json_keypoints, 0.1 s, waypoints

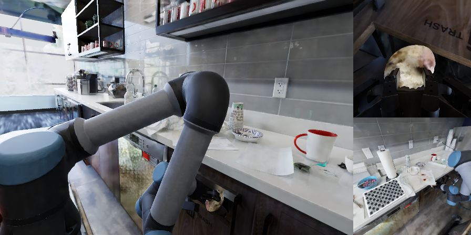R 542 -59 -186, 79 -14 -60, -13 91 -39, 38. Camera 18 -437 287, 62 75 -22, 77 -63 4
{"arm": {"points": [447.9, -42.2, -114.1, 546.2, -85.4, -175.1, 538.4, -32.3, -197.5]}}

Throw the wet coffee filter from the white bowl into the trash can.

{"arm": {"points": [466.8, -41.9, -130.8, 567.2, -68.7, -191.6, 565.1, -50.4, -199.9]}}
